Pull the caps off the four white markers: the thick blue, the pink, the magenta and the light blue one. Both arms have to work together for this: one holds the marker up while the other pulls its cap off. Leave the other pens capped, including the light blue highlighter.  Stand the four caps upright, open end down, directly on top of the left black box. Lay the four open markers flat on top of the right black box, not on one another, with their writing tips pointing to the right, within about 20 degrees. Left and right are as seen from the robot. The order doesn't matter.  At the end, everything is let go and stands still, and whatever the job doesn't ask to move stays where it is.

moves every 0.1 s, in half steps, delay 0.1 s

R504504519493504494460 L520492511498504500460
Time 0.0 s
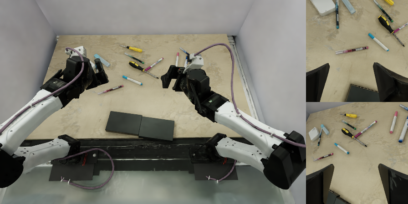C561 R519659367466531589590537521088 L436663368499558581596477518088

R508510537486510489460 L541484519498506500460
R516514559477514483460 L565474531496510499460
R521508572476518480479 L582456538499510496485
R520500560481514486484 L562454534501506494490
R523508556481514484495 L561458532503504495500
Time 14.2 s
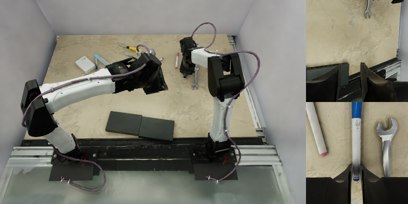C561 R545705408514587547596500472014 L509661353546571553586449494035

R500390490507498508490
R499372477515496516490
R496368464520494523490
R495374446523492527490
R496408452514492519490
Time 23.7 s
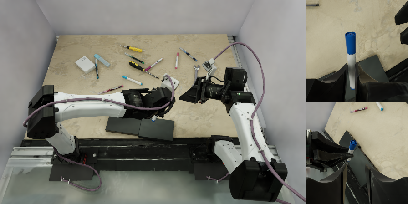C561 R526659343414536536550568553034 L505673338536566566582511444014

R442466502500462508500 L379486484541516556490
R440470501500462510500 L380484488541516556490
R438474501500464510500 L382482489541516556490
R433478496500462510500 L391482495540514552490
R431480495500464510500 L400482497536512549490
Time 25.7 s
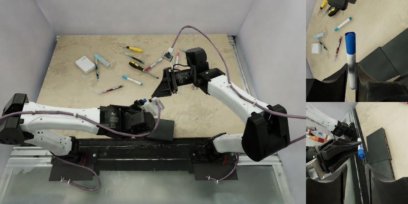C561 R498652341404526492514572567034 L479669334520554582557561445014

R502522498493504496500
R502522498493504496500
R502518498495502497500
R500510502
R500506502
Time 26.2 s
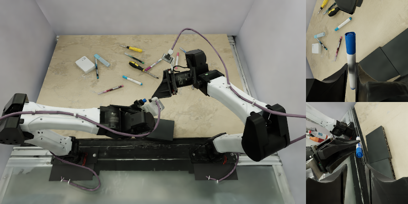C561 R498655340404527492516574565034 L479669334520554582557561445014

hold
hold
hold
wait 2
R485508495
R469518491
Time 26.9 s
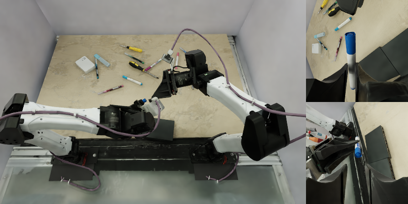C561 R498656341404528493516574565034 L479669334520554582557562445014

R457524489
R454524494500500502500
R461516502
R464510504
R472504506503506503500
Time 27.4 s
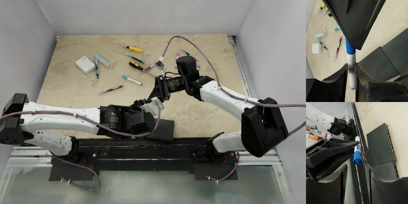C561 R490662337405528489515576564034 L479669334520554582557562445014

R476500505503504503500
R484500507
R488500508
R492500507
R495498505
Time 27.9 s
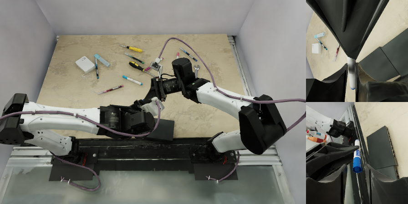C561 R487662337404528490515575564034 L479669334520554582557562445014

R497498503
R499498504
hold
hold
R500500500500502500465
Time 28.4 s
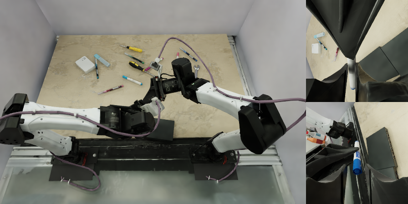C561 R486662337404527491515575565034 L479669334520554581556561445014

R500500500500500500465
R500500500500500500478
R500498498502500500486
R500498500502500500486
R500498498500500500486
R502494502502500502490 L492506500499500504490
R503490507503502503490 L484512499498500510490
R504486511505502503490 L474518496497500516490
R505482515507504504490 L462526494495500521490
R506476518509504506490 L450532493494500529490
R507472522511506506490 L441538491492500535490
R511466527513506507490 L428544491491500543490
R512460531514508509490 L417550486489502549490
R513456536516508510490 L407554486486502556490
R514450540520510511490 L397558484484502562490
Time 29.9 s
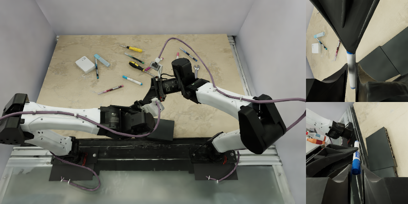C561 R487663337404528492516575564015 L478670334520555581555562445014

R512450537520508511490 L401554483485502558490
R506452522518504510490 L441528489490500535490
R501460515516502510490 L470508498497498516490
R501464515515500507490 L482504500498498508490
R501462523512502503490 L479508495497498505490
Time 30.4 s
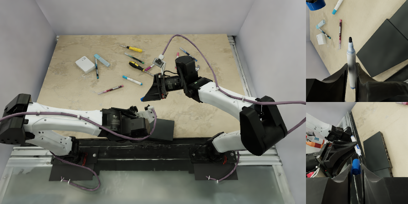C561 R488660341403526496517573566015 L467676331506563577538570440014

R501460533509502498490 L472514490497500505490
R475468542505504485490 L471514481490502506490
R449492544498506471490 L477508474485506505490
R456518531492506470490 L488498481488504499490
R449542520490506461490 L491498476484506499490
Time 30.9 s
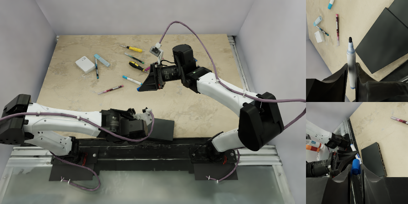C561 R483652348404528500520568571015 L463679330504566575534570436014

R448550515491508455490 L492498470481510502490
R450536516496506460490 L494498472483508502490
R445542510502504455490 L495494466479512504490
R450554505503506449490 L496490462475514503490
R445558500507504442490 L496486454471518504490
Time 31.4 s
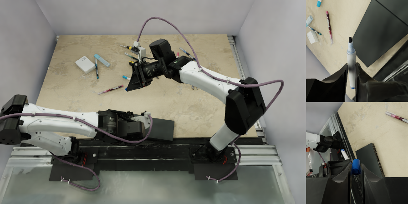C561 R470657351413550501536562570015 L461681324505575566528562427014

R443564490509500439490 L499482449467520503490
R459570483512500437490 L497480446467522503490
R471570481514498436490 L495482446466522505490
R483568476516496436490 L492480443466522505490
R489566473520494437490 L490478443464522504490
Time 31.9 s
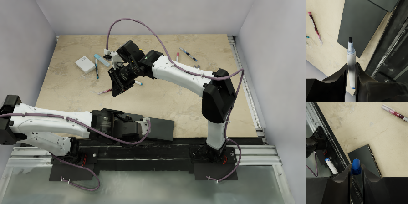C561 R455665347432573503549542576015 L461680315509586550518548414014

R499566467522492437490 L488476440464522504490
R506566464524490438490 L484476441464522504490
R511564468525490442490 L484476443466522505490
R518560473524490448490 L484476450471520504490
R525550481520492455490 L488478461477516503490
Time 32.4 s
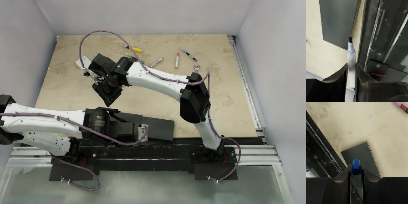C561 R449675339455589510551517585015 L458678306510594532507531405014

R526542493515496467490 L492480470482514500490
R524536501511498476490 L495480476486510499490
R522532503508500481490 L498480481488508497490
R520534500506500483490 L500480484491508496490
R517540496503498484490 L499482485493508496490
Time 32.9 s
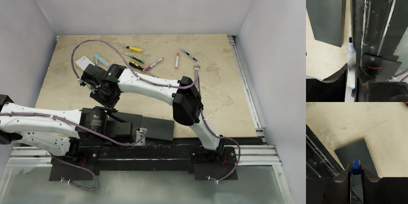C561 R450679339463592515551506586015 L457677302509597524503524403014

R518546494501498484490 L499482485493508496490
R515548495501498484490 L501482488493506496490
R511542496503498486490 L500482490493506496490
R509534498503498488490 L502480492495506495490
R509528498502498490490 L504482493495504495490
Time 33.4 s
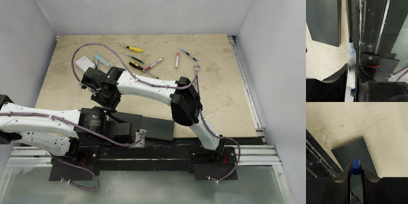C561 R451682338467593515550504586015 L457677301509597522501522402014

R509524498502498492490 L503482495497504495490
R510524500502498492490 L505482495497504495490
R511524498502498490490 L505482495497504495490
R508518500502500492490 L503486497497504495490
R506512499 L500492498
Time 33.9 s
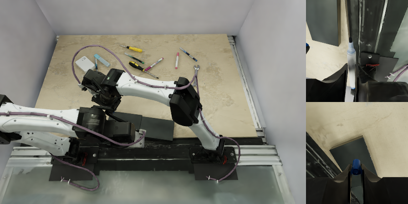C561 R451684338468594516550502587015 L457675301510597520500520402014

R504506499
R504502499
R504502499
R504502499
R504502499
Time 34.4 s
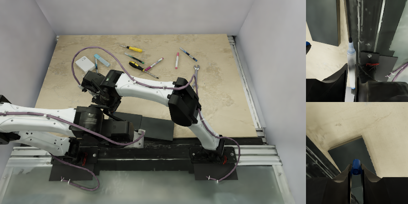C561 R452686338470594516550501587015 L456674300512597519499520402014

R505502497
R504500499
R502500498
hold
hold
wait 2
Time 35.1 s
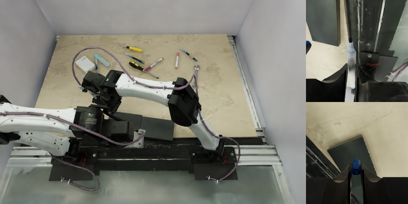C561 R452686338471594516550501587015 L457674300512597519499520402014

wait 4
R498516502
R497532503
R497544503
R495552505
R490544508
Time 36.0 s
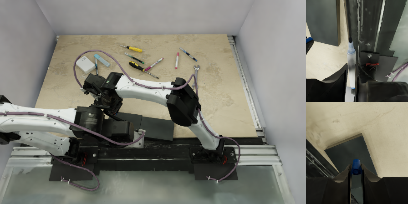C561 R453690337473595515550500587015 L457674300511597519499520402014

R488538510501500506490
R488530510501500506490
R490524508501500506490
R490520506
R492518507
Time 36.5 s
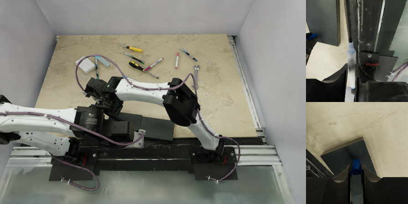C561 R453695337472595516550500587015 L457674300511597519499520402014

R492514507
R495512505
R497512505
R497510503
R497508503
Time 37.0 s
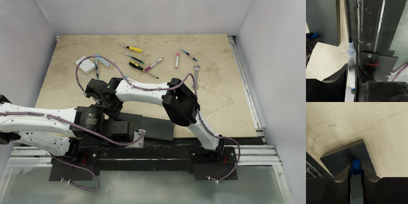C561 R452697338472595516550500587015 L457674300511597519499520402014

R495502503
R498500502500498502514
R500500502500498500513
R502500500500500500511
hold
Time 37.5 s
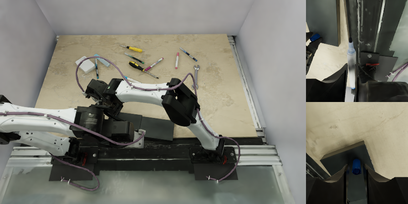C561 R452697338470594516549501587027 L457674300511597519499520402014

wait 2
R502490502
R502482502
R502468502
R502454500
R500434502
R498418502
